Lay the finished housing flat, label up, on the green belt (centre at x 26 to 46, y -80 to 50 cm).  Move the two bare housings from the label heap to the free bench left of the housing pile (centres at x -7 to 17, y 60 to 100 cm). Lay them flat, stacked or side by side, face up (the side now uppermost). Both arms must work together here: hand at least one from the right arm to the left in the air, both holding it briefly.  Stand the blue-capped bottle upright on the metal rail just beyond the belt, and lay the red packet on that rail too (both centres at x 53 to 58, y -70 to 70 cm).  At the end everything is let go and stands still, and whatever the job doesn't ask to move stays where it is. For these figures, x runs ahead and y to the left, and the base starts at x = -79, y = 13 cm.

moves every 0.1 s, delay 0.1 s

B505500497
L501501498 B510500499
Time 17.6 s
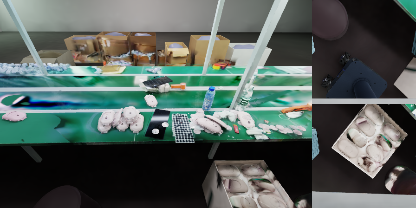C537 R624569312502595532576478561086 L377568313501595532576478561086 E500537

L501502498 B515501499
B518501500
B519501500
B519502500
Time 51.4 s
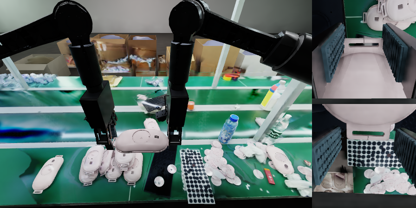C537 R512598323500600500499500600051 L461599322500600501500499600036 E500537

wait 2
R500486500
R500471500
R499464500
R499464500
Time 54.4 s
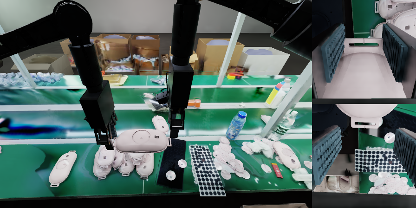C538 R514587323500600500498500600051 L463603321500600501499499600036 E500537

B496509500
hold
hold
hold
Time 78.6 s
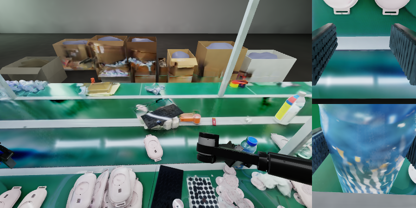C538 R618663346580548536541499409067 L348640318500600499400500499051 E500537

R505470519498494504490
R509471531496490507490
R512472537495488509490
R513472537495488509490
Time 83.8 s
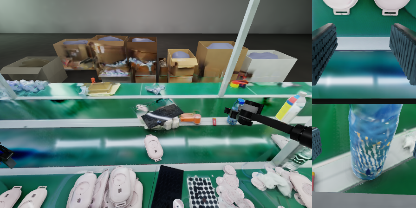C538 R637652414544550575588493453082 L348640318500600499400500499051 E500537

R493472458490493493493
R493472458489493493490
R493472458489494494495
R492472458489493494494
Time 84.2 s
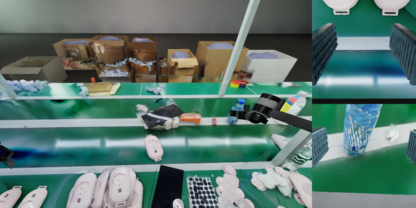C538 R633640396542558570591476466072 L348640318500600499400500499051 E500537

R492472458490493493495
R492472458490494493491
R492472459489493493495
R496484477494496497500
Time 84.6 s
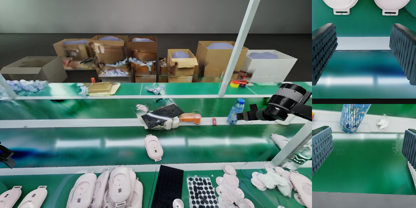C538 R629628378541565564590462481062 L348640318500600499400500499051 E500537

R500495494
hold
hold
hold
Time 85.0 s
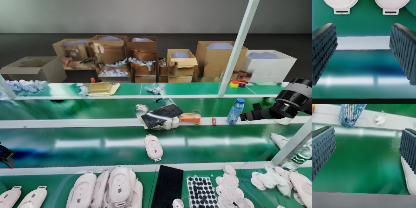C538 R629627377540565564591462482061 L348640318500600499400500499051 E500537

R501505498499500500500
R503519492495499502500
R506537483490497505500
R508551473487497507500
R509560465485497510500
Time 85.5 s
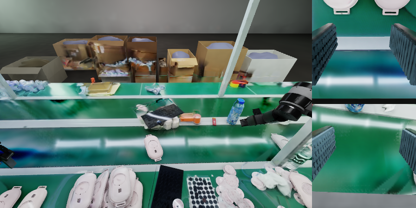C538 R630640370534575557593466490061 L348640318500600499400500499051 E500537

R510564458484496513500
R512561453486497515500
R514555452489500516500
R518546454492501515500
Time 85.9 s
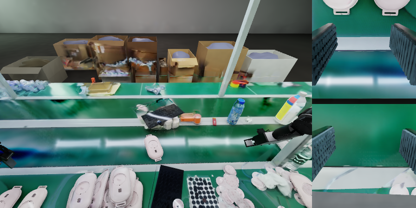C538 R634665351513590542599485501061 L348640318500600499400500499051 E500537

R525536458495503514500
R534526463498506513500
R544516468502508510500
R553508473504510505500
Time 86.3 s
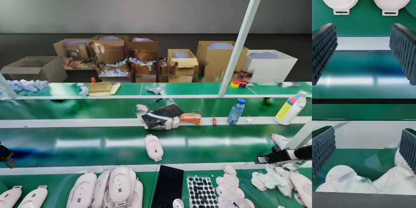C538 R646676336498592540600504496061 L348640318500600499400500499051 E500537

R560501475505510502500
R563495478506510499500
R562492479505511497500
R554491481504508496500
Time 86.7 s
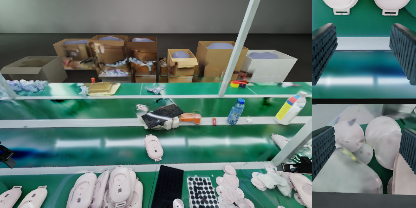C538 R671675327505588547598504483061 L348640318500600499400500499051 E500537

R542491485503506496500
R525495491502504497500
R510498496
R502500498
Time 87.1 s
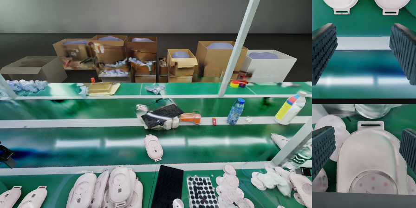C538 R683672323511586549597500477061 L348640318500600499400500499051 E500537

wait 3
R500501501
R501502502
R501502502
R500502502
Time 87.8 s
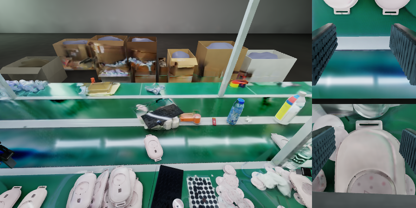C538 R683672323512586549597500477061 L348640318500600499400500499051 E500537

R501502502
R501502502
R501502502
R501502502
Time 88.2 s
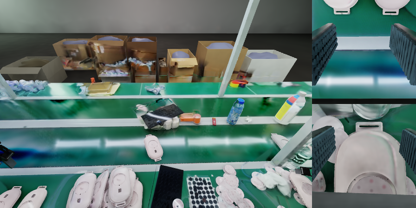C538 R683673324511586549597500477061 L348640318500600499400500499051 E500537

R501502502
R500502502
R500502502
R501502502
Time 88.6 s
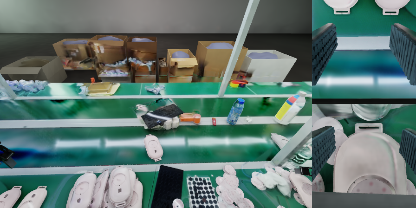C538 R683674325511586549597500477061 L348640318500600499400500499051 E500537

R501501502
R501501502
R501502502
R501502502501500500500
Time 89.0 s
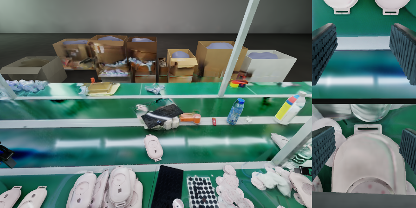C538 R684674325512586549597500477061 L348640318500600499400500499051 E500537

R500502502
R501502501
R501502502
R501502502
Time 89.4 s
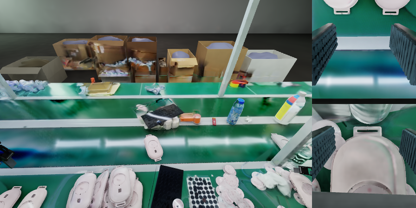C538 R684675326512586550597500477061 L348640318500600499400500499051 E500537

R500502502
R500502502
R500502501
R501502501
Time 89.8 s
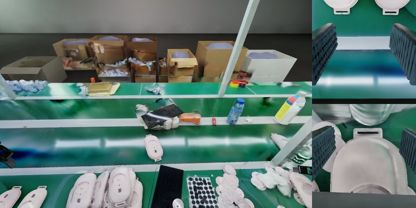C538 R684675327511586550597500477061 L348640318500600499400500499051 E500537

R501502501
R501502502501499500500
R501502502
R501502501
